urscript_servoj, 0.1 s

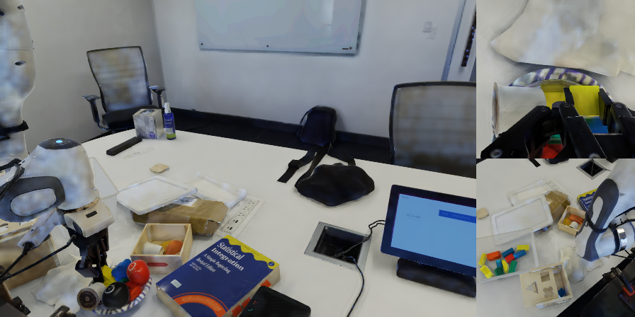R joints 6 41 6 -147 32 189 37, 380 37 56, 0 0 -100, 87 50 0, 29. Camera 38 -536 631, 79 43 -44, 46 -89 -3
servoj([0.1034, 0.7108, 0.1024, -2.5592, 0.5657, 3.2937, 0.6518])
rq_move(171)

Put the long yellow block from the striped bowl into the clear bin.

servoj([0.2103, 0.5664, 0.0340, -2.6236, 0.5883, 3.1930, 0.6759])
rq_move(255)
